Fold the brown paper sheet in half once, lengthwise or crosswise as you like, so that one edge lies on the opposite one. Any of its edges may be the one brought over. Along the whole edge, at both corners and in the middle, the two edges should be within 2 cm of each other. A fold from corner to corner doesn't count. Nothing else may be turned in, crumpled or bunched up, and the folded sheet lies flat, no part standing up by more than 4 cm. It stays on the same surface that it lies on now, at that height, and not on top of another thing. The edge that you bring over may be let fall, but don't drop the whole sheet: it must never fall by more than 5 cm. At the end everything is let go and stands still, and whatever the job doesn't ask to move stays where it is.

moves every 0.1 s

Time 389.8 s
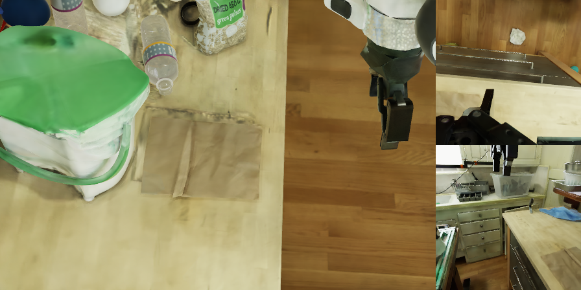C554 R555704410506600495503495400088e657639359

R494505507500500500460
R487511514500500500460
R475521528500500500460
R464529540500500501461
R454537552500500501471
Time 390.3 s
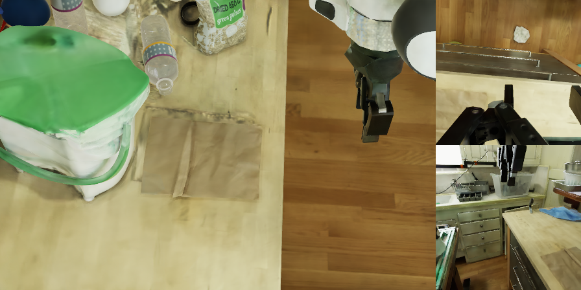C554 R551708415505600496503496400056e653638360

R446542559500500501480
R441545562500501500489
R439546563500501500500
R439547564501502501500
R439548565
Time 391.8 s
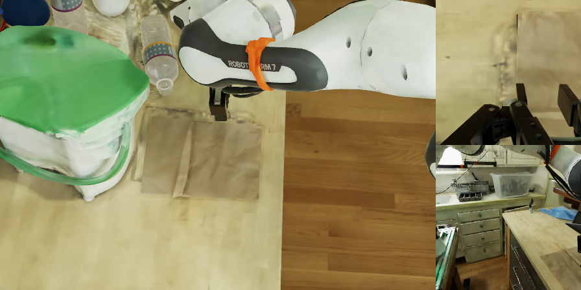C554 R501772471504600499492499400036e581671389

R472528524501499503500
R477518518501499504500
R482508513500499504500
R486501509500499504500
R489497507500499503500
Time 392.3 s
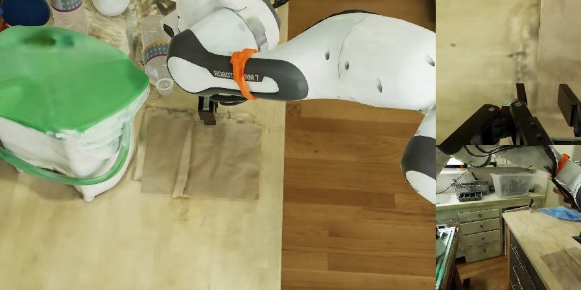C554 R497779475503600500492500400036e577680393

R491496506500499503500
R492496505500499503500
R493497504
R494498504
R496500503
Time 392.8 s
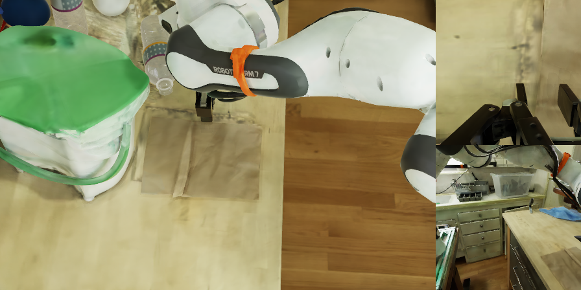C554 R495778476501600500493500400036e577680394

R497501502
R498501500
hold
hold
hold
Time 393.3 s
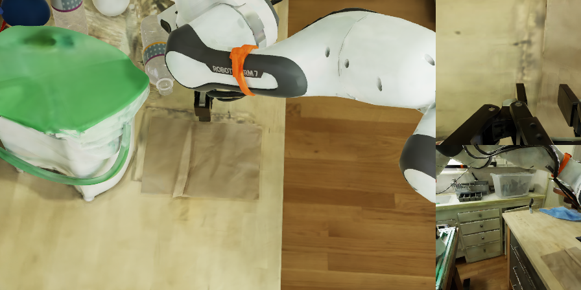C554 R495778476500600500493500400036e577681394

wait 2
R501502499
R501505497
R501505497
R501508496
R502509496
R502510495
R503511496
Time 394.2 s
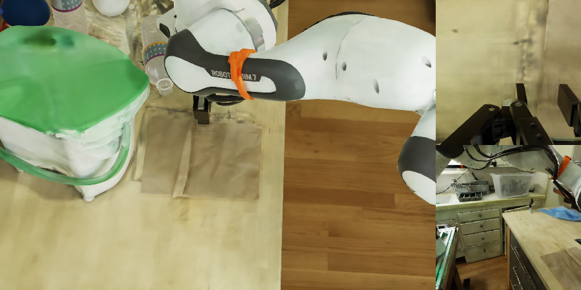C554 R494781476500600500493500400036e577682394

R503511496
R504510496
R504510496
R504511496
R504510496
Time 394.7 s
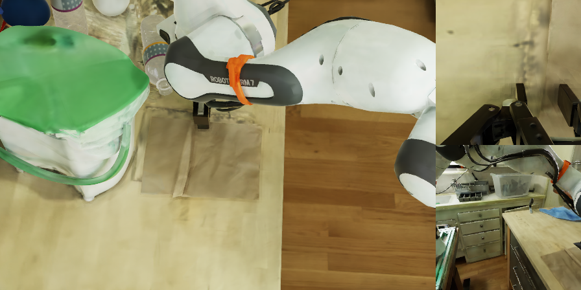C554 R494784476500600500493500400036e576684395

R504511496
R504511496
R504513496
R500500500
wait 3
R501501500500500500464
R501501500500500500464
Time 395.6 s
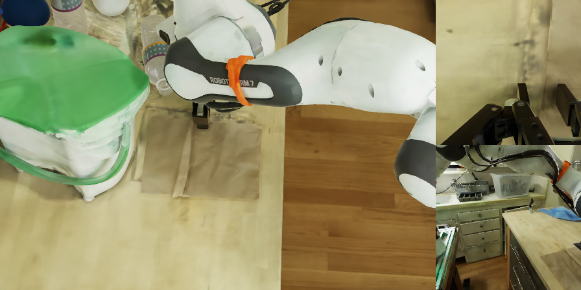C554 R493784476500600500493500400028e576684395

R501501500500500500468
R502502500500500500477
R502502500500500499487
R502502500500500499492
R502502500500500500492
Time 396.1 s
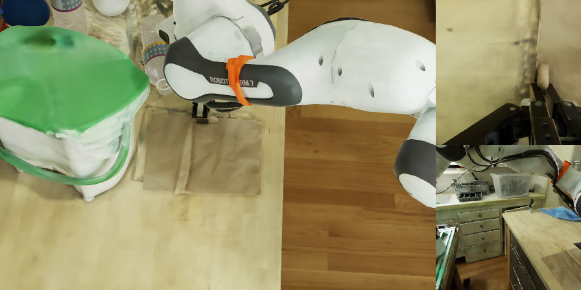C554 R493784476500600500493500400009e576684395

R502502500500500500492
R502502500
R502501500
R502501500
R502501500
R502501500
R502501500
R502501499
R502501499
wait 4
R501496490
R500491481
R500475473
R499459466
R499440464502500499492
R501425465505501498492
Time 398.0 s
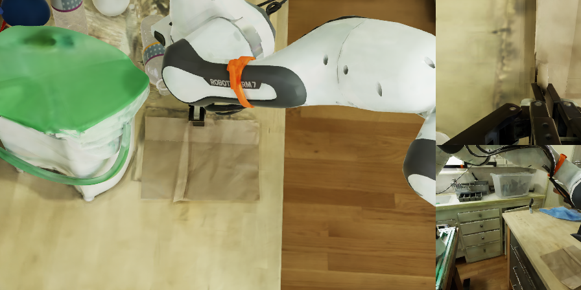C554 R491777470498600502495502400009e577677390

R506428464513502497492
R509437462519503497492
R510455459523503497492
R509470457525503498492
R509484457526503499492
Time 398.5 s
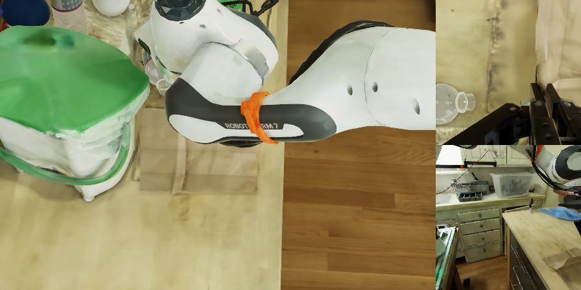C554 R490759460502597524496524403009e582664375

R509493458527503499492
R509505457527503500492
R508513455527503501492
R506526456523502502492
R504536458519502502492
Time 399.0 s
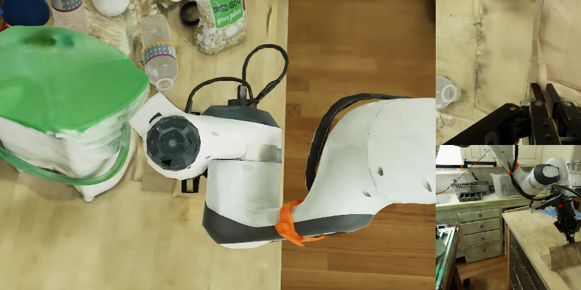C554 R491765442505583555498555417009e583659357

R501536470513502502492
R499532481510502503492
R496521492507502503492
R495512498506502503492
R494500502504502503492
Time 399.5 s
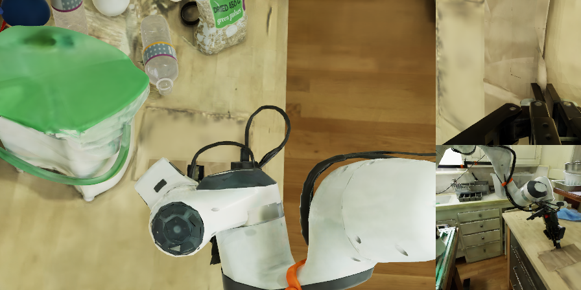C554 R492782431506578562498563422009e578665348

R494492503504502504492
R493488504503502504492
R494488504503502504492
R494488504503502503492
R494488504503502503492
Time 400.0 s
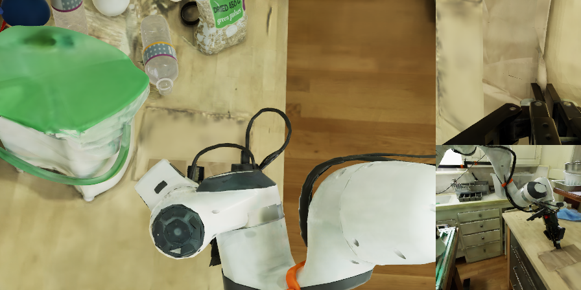C554 R492783431505578563497563422009e577666348

R495489503503501502492
R495491501502501502492
R496494500
R498497500
hold
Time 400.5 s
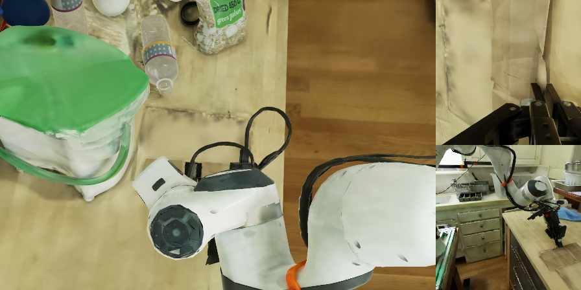C554 R491780432504576564495565424009e577666347

hold
hold
hold
R501500500500500499522
R501500500500500499522
R501498498500500499534
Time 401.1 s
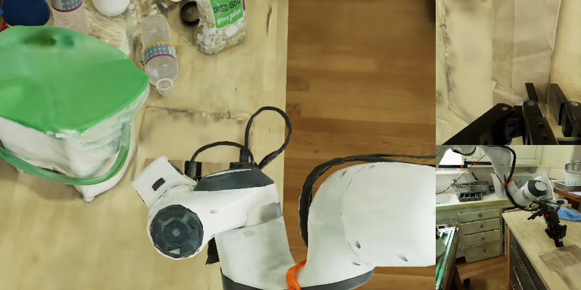C554 R491780432504576565495565424023e578666347

R501496497500500499525
R502488491500500499516
R503481486500500499507
R508468478
R512458473
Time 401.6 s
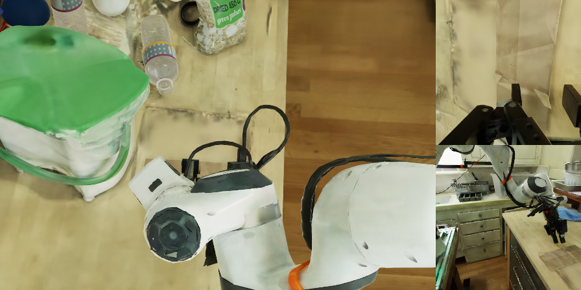C554 R490774429504575566496566425044e580663346

R520453471
R527452471
R531457474497501500500
R533463478496501500500
R529474482496501500500
